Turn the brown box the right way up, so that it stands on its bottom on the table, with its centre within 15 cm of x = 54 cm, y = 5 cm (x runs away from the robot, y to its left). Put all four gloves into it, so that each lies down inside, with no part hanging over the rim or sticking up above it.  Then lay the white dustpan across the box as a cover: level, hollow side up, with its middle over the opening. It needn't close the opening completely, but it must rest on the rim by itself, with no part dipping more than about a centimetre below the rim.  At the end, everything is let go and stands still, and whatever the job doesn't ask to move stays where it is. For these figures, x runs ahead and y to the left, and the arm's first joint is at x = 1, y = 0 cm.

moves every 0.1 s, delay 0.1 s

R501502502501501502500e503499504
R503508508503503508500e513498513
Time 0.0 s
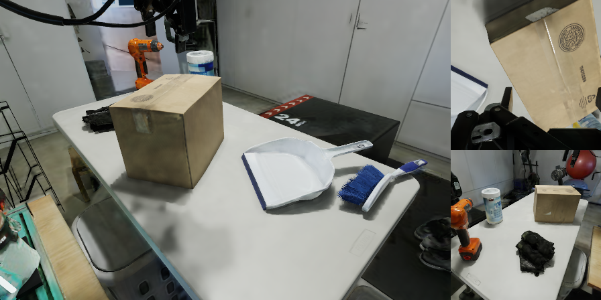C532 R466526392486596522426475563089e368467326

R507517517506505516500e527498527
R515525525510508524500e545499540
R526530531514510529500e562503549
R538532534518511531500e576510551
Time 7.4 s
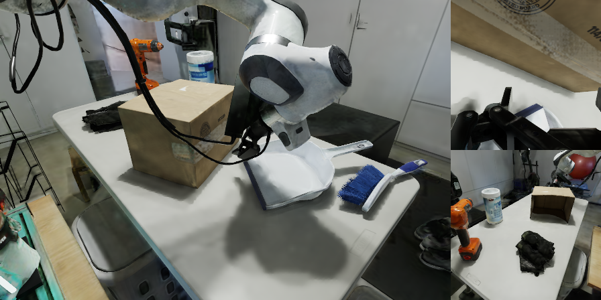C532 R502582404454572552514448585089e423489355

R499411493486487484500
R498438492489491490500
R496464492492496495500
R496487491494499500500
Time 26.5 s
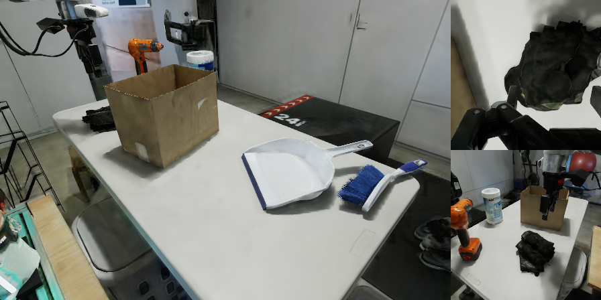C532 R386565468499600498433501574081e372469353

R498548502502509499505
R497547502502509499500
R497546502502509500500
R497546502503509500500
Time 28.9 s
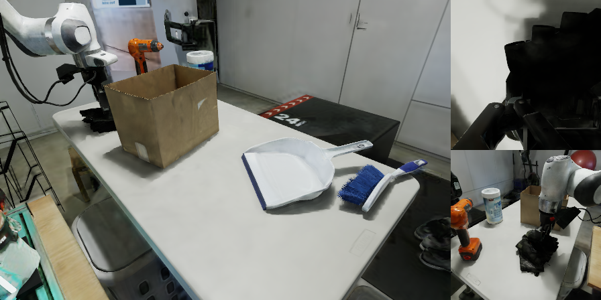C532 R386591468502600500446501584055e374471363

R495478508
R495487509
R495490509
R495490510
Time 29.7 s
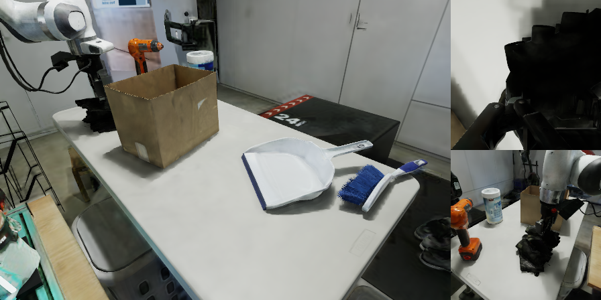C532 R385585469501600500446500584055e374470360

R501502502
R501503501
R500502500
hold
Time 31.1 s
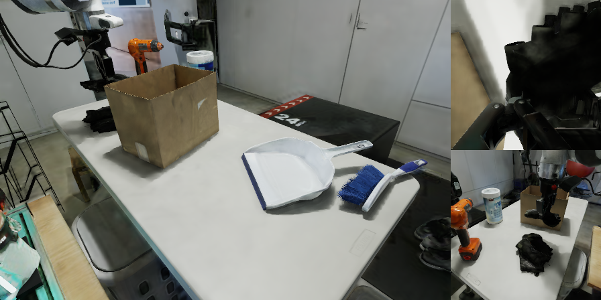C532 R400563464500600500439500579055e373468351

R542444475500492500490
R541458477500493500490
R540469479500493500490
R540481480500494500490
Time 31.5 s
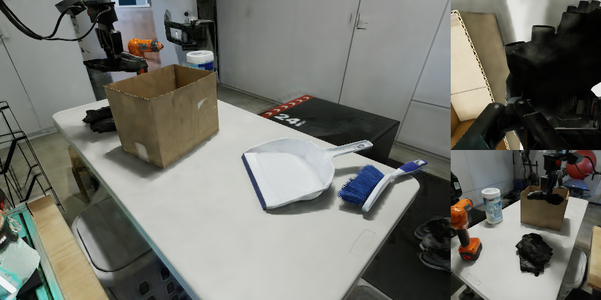C532 R413547457500600500433500574055e373467344

R540488480500494500490
R541493479500494500490
R542496478500493500490
R543497477499493499490
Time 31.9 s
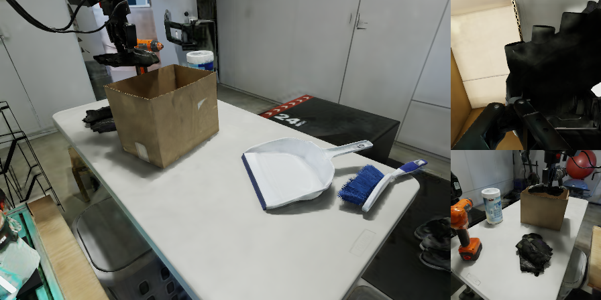C532 R423545453499600500428499570055e374467343

R543498477499493499490
R543500478499494499490
R544501478499494499490
R543509479499494499490
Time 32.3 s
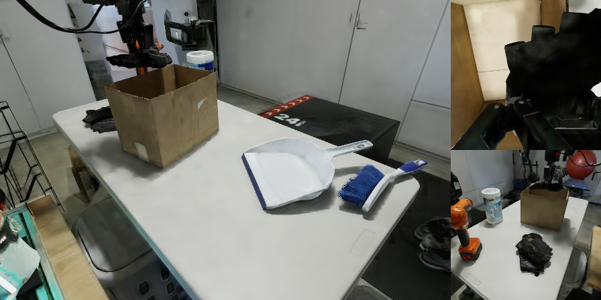C532 R437544445498600500423499564055e376467342

R542517481499494498490
R535529486499495498490
R528539491500496498490
R518547495500498497490
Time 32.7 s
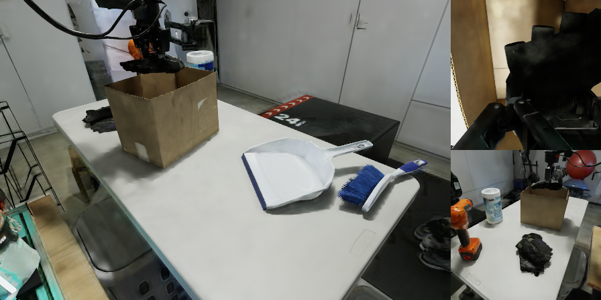C532 R447549440498600500420498560055e378467344

R511551497
R506552498
R504551497
R504551496
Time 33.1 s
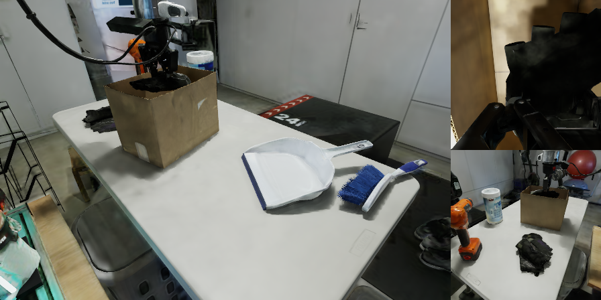C532 R449564441498600499420499560055e380468347

R504550496
R504550496
R504550497
R503550497
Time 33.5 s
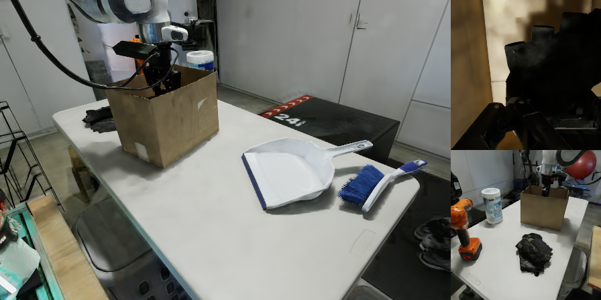C532 R449578440499600499420500559055e382469351

R503551497
R502551498
R502550498
R502545498
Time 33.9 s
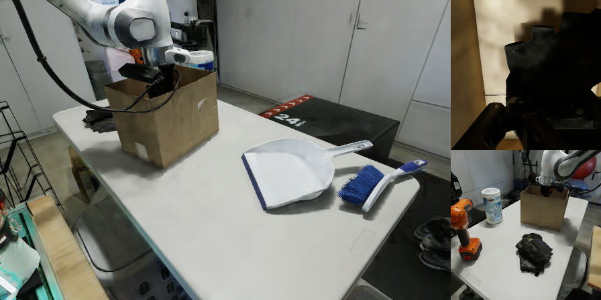C532 R449592440499600498420500559055e385471357

R502541498
R502527498502500499530
R502516498502500499530
R502508498502500499530
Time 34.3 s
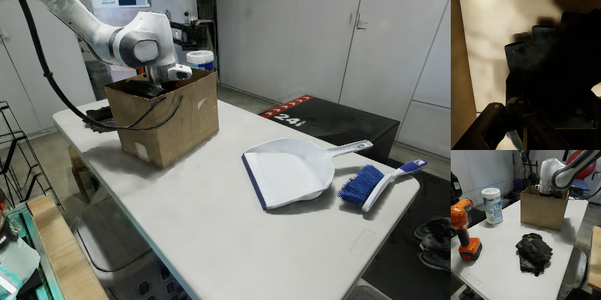C532 R449602440499600498420500559063e387473361

R502504498502500499521
R501480498502500499512
R501457498
R501435497
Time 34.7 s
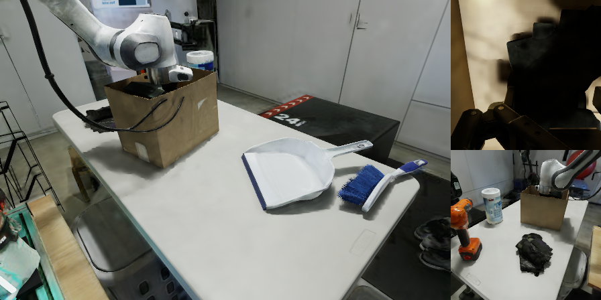C532 R450600441499600500420499560084e387472360

R500420495
R500415493
R500417492
R501420491
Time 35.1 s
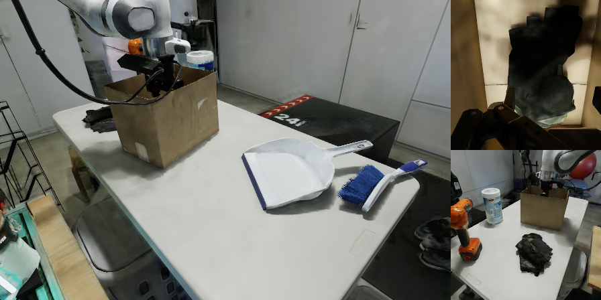C532 R449576442498600502419497559084e382469351

R502423492497500498500
R502424493497501498505
R503425494497501498505
R503448496497501497500
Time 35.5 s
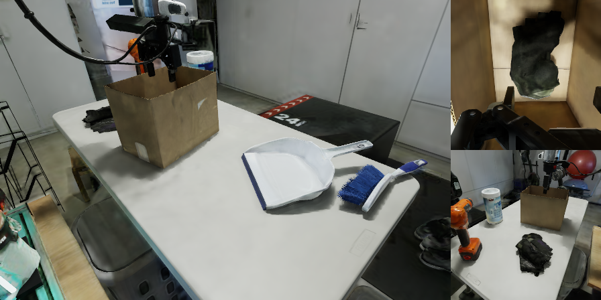C532 R449553440498600502419497558089e379467344

R503471496497502497500
R502490497497502498500
R502500496496502498500
R502501497497502498500
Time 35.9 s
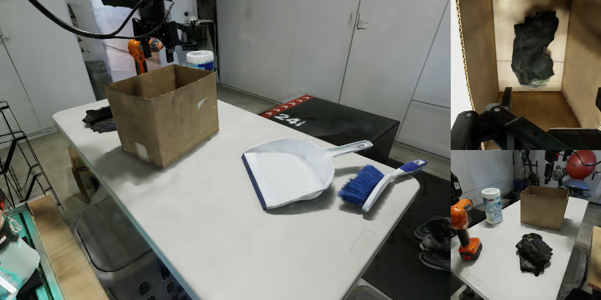C532 R449545440498600503418497558089e378467343

R503501497497502498500
R502501498497502498500
hold
hold
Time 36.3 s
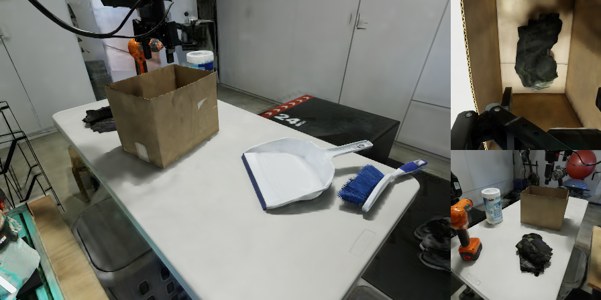C532 R450546439500600500419500559089e378467343

hold
hold
hold
hold
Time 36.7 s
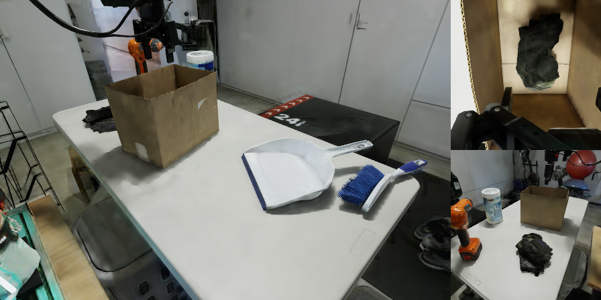C532 R450546440500600499419500559089e378467343

hold
R498500503e500500500
R491502511500502500500e500500504
R480505523500504500500e501501508
R466509537500506499500e501502514
R452513549500508499500e500503520
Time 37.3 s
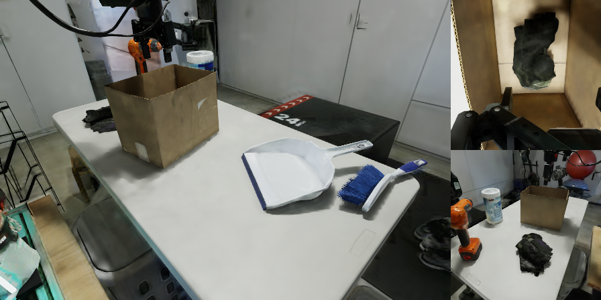C532 R445546444500600499421501562089e378468345

R440516559501510499500e499504524
R431519564501512499500e498505528
R423521565502513499500e497506530
R416522563502513500500e496507531
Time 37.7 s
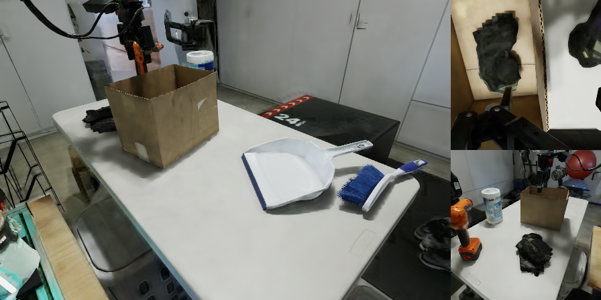C532 R424551461501600498428503570089e377469352

R412523558502513500500e494507530
R410522551502513500500e492508529
R413521544502513500500e490508527
R420520536502512501500e489507524
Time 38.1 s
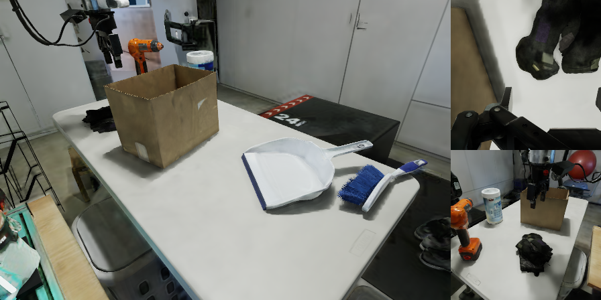C532 R394558476501600498438502578089e375471360

R432517529502511501500e490507520
R449513522502509501500e492505515
R468509515502506501500e495504510
R485505510503504501500e498502505
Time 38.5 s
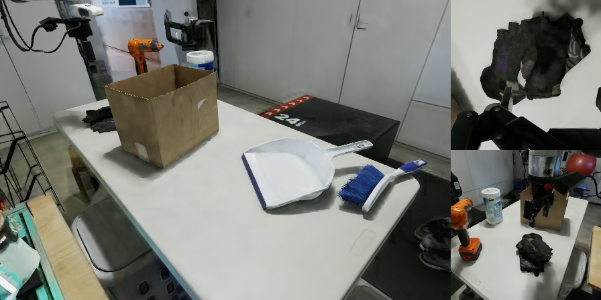C532 R374563483501600498445502583089e372472366

R496502507503502501500
R500500505
R501500504
R501500503
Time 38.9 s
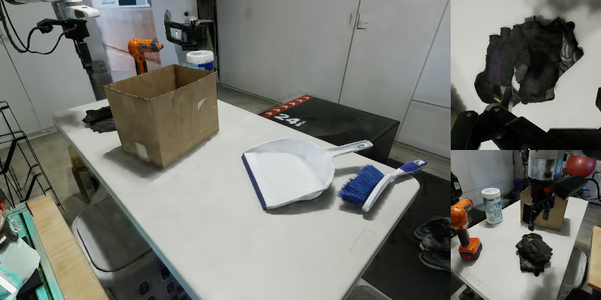C532 R373563484501600498446502584089e372473367

R501501503
R501501502
hold
R499502499
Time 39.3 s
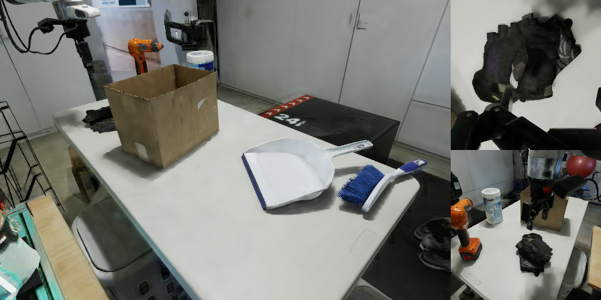C532 R374563485501600500446500584089e372473367

R498502498
R497502498
R497501498
R498501498
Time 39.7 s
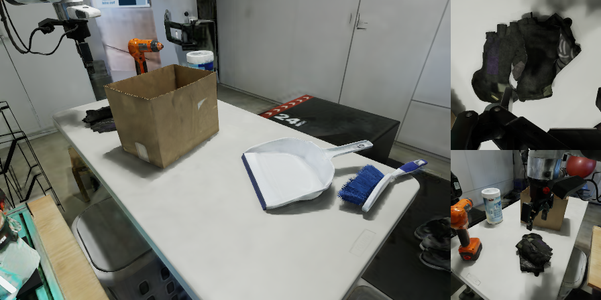C532 R374563485500600500446500584089e372473367

R499500498
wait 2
R500498499
R500498499
R501512500500501500500
R502526501
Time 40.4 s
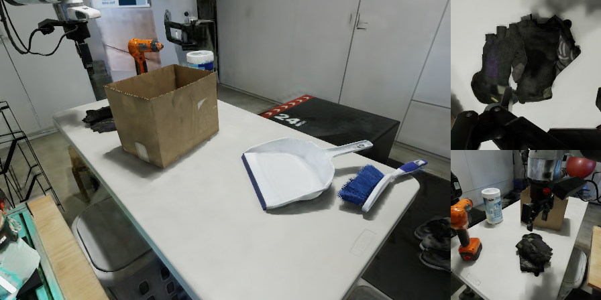C532 R373564485500600500447500585089e372473367

R503538502
R504546504
R504549506499502500500
R504549507
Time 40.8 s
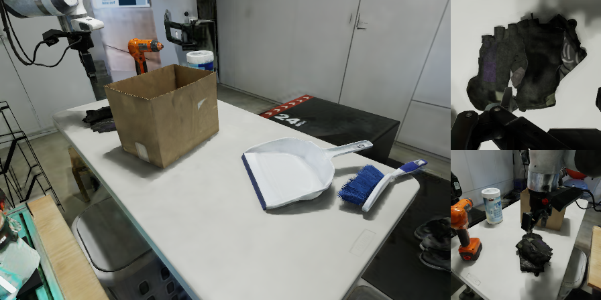C532 R374575485499600500447499585089e372474369

R504548507499503499500
R504547507
R504547507
R504547506
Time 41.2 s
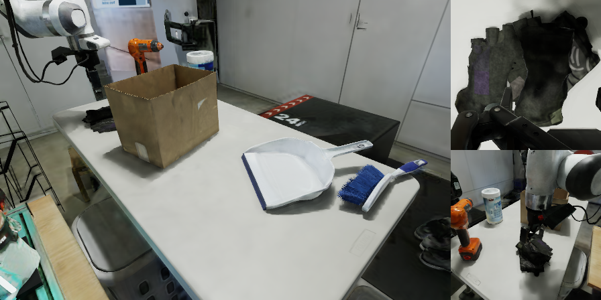C532 R374589486499600500449499586089e373477375

R505547505
R505547505
R505539504
R504531504
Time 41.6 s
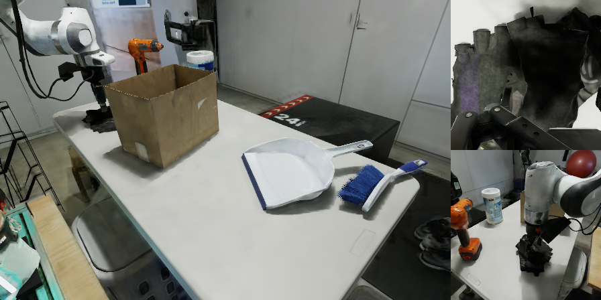C532 R375602486498600500449499586089e373480380

R504519504
R504510504
R505504503500501498460
R505502503500500498460
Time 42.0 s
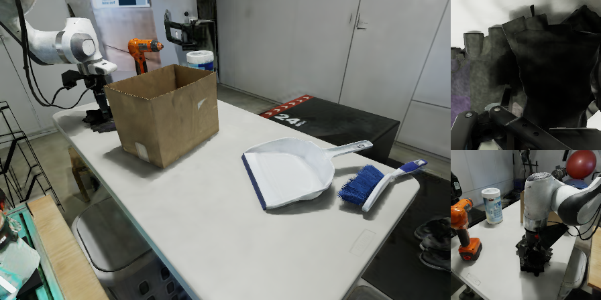C532 R375606486498600500450499586086e374482383

R504502503500500498460
R503502502500500498460
R501501502500500499460
R501501502500500499460
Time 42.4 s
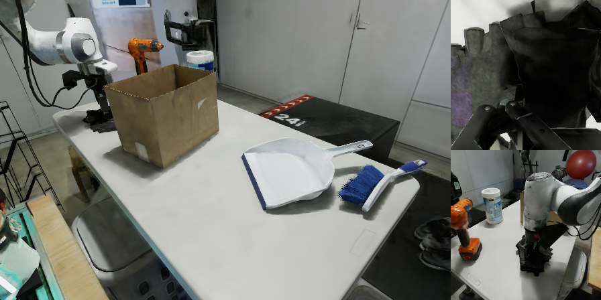C532 R375606486499600500450500586067e374482383

R501480502500500499460
R501459502
R500440501
R499425497
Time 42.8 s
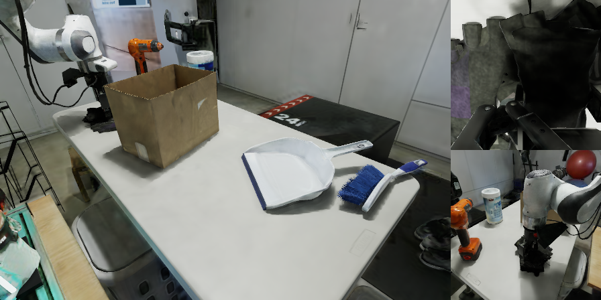C532 R376601489501600501450499586067e373480381

R498440494
R497461491
R496482491
R496494491497500501490
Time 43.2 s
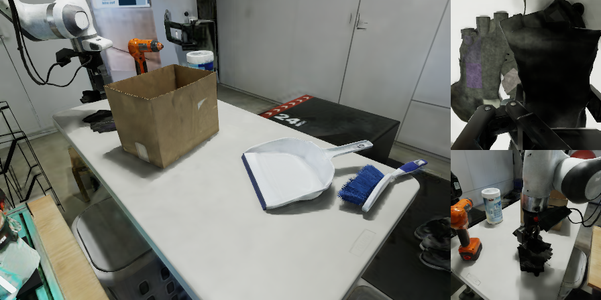C532 R376586489501600502450499587067e373477376

R496497492497500502490
R497496493
R497496495
R497495497
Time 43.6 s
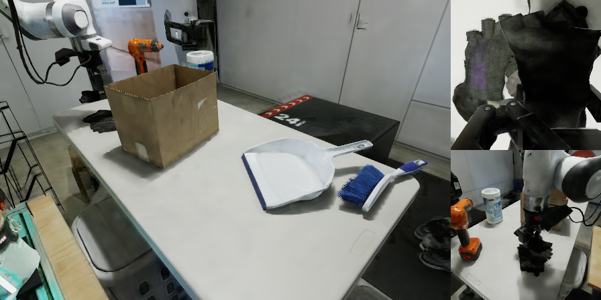C532 R376587487501600500450501587067e373477376

R497495498
R497495499
R498497500
hold
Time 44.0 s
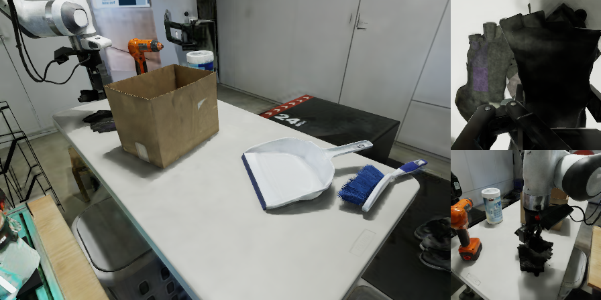C532 R376585487500600499451501587067e373477375

hold
hold
hold
hold
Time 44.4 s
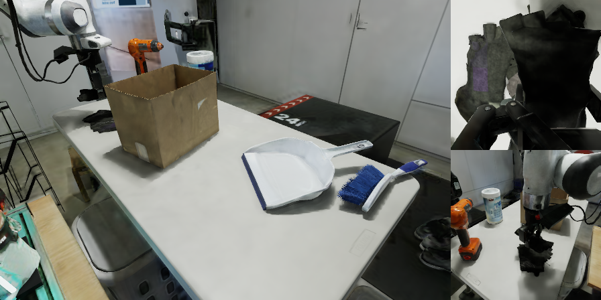C532 R376585487500600499450500587067e373477375

hold
hold
hold
R515485491500498500490
R529469482500496500490
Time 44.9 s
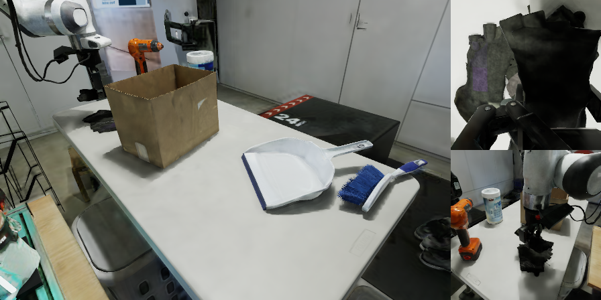C532 R376585487500600499449500586067e373476374

R541453474501495500490
R547443468501494500490
R548441464501494500490
R546444461501494500490
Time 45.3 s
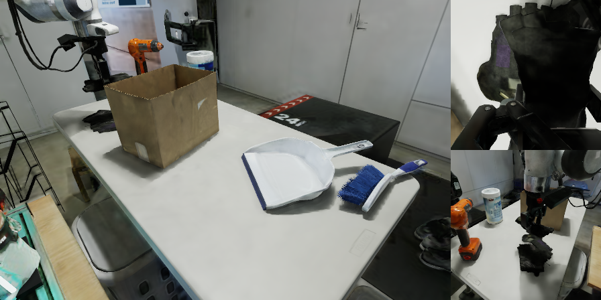C532 R387573482500600499445501584067e374473368

R545447461501494500490
R544450462501494500490
R543454463501494500490
R542456466500494500490
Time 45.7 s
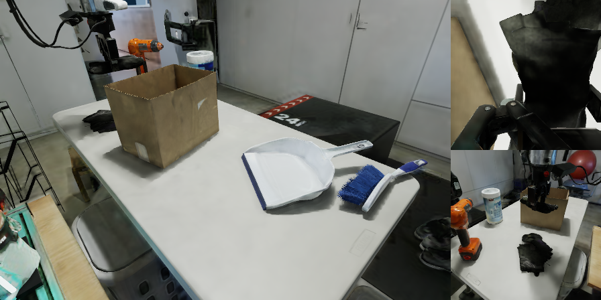C532 R403554471500600499439500579067e375469356

R538464470500494500490
R536471474500494499490
R535479477501494499490
R536484478500494499490
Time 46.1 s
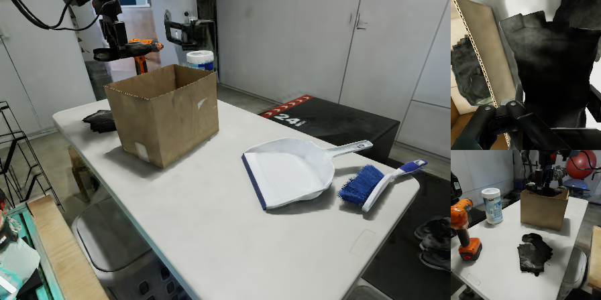C532 R413544463499600499435500576067e376468349

R538489477500494499490
R540492476500494499490
R541495476500493499490
R541497475500493498490
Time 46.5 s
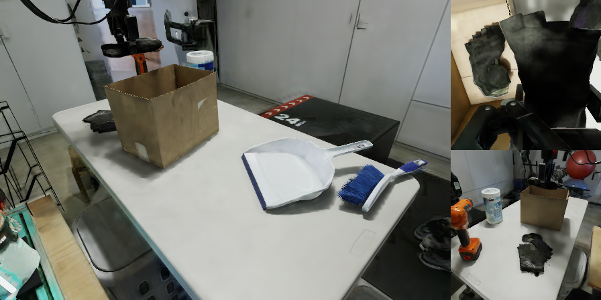C532 R425541455498600500429499571067e376467346

R541499474500493498490
R541500473500493498490
R540503472500493498490
R540505471500493498490
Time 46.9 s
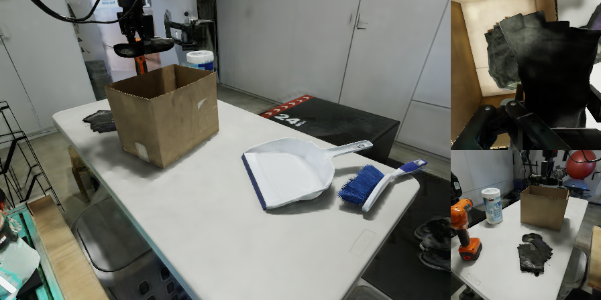C532 R437540449498600500424498565067e378467344

R537514473500494498490
R535521475500494497490
R528532481500495497490
R522540486500496496490
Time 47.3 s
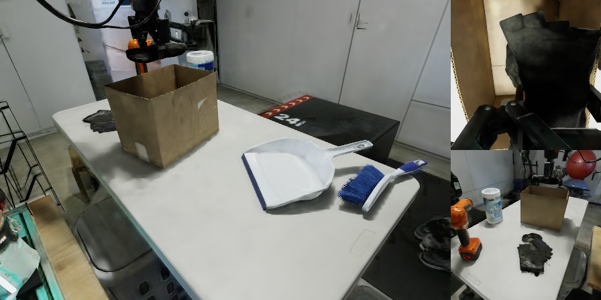C532 R446544441497600500420498560067e379467344

R515546492500498496490
R511549496500499496490
R509550498500499496490
R508550499500499496490
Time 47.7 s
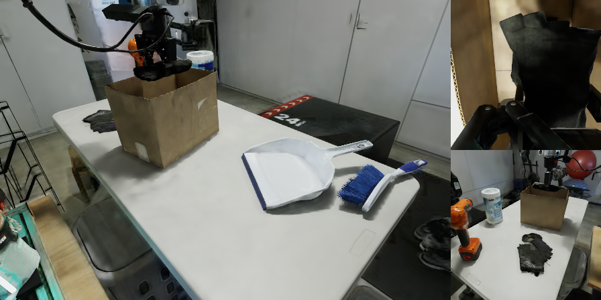C532 R448557440497600499419498559067e380468345

R508549499501500496490
R508549499501500497490
R508548499501500497490
R507548499
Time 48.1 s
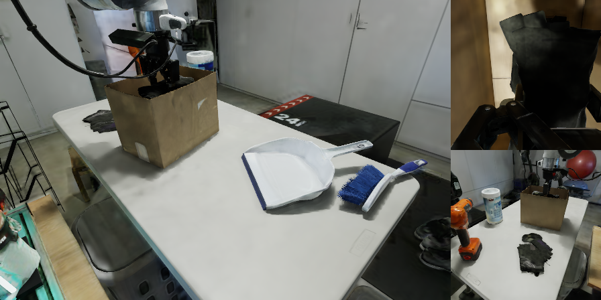C532 R448571439498600499419499559067e381468348

R507549500
R506549500
R505544501
R505539501
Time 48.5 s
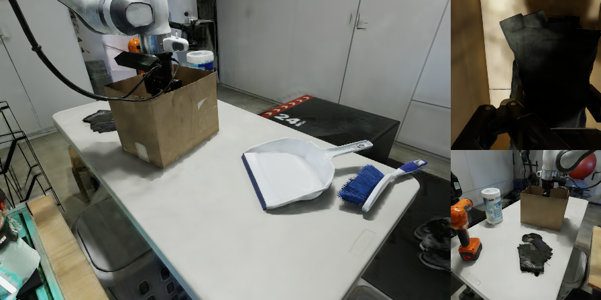C532 R449584439498600498419500559067e383469352

R505526501502500498522
R506515501502500498522
R505507501502500498522
R505504501502500498515
